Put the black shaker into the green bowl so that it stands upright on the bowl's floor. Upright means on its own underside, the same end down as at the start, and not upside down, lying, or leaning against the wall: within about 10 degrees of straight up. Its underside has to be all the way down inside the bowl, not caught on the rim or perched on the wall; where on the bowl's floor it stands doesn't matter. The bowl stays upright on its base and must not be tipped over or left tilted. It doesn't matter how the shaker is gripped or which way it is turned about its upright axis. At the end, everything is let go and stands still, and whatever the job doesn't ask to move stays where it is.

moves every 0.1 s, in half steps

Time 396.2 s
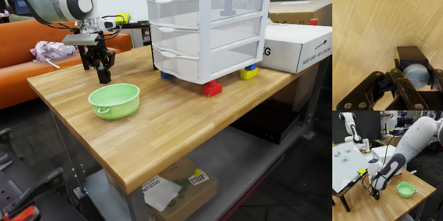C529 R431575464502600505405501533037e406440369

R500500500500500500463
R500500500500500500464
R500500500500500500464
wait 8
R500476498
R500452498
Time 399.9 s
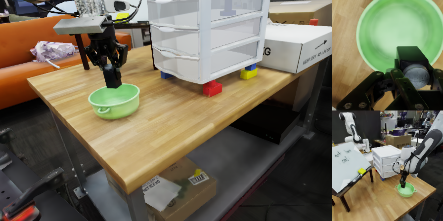C529 R456558407503600504406502533036e410410337

R497484465
R497484467
R497484467
R494484471
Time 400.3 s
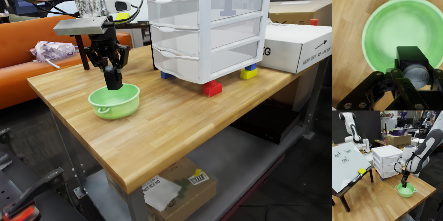C529 R457558404503600504406502533036e411410336

R493484477
R490484482
R490484486
R490484486
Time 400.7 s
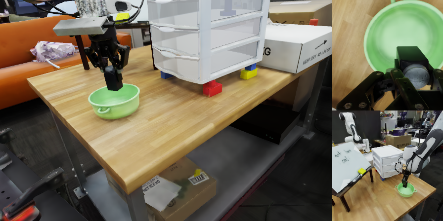C529 R457558403503600504406502533036e411409335

R490484486
R490484488
R491488493
R492492497
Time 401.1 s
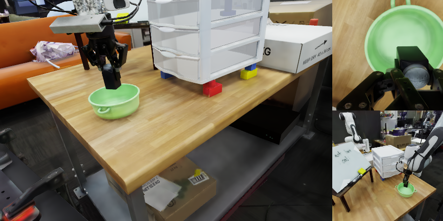C529 R456556402503600505405501532036e410408333

R496498499
hold
R500504502
R501504504
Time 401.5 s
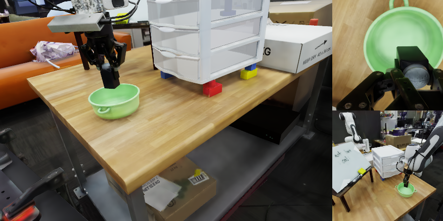C529 R455556401502600505405501532036e409408332

R501504504
R502504502
R502504502
R502504502
R502504502
R502504502
R502504502
R504504503
R504504503
R503502505
R503502505
R503500505
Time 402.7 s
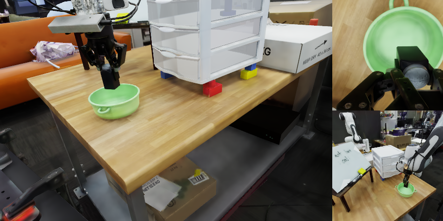C529 R456556402502600505405501532036e410408332

hold
R500522500
R500542500
R500562500
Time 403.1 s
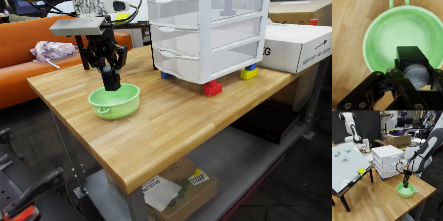C529 R456559402502600505405500533036e411409334

R500568500
R502564502
R501554504
R503542505
